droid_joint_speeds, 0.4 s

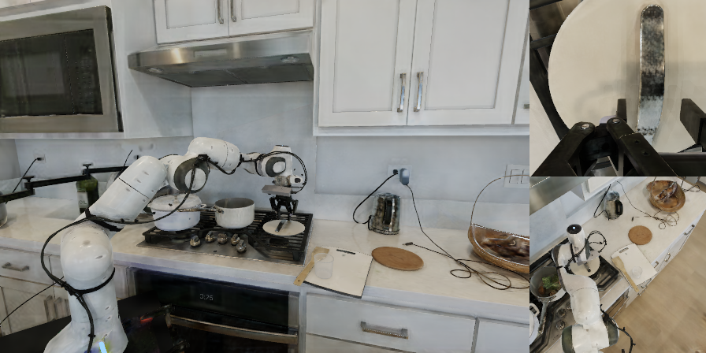R joints 5 44 6 -61 -3 109 -19, 769 120 103, 6 4 -100, -46 89 1, 49. Camera 54 -817 515, 54 83 -18, 84 -55 -1

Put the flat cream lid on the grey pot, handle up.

[0.00, 0.02, 0.00, -0.04, 0.00, 0.06, 0.00, 0.43]
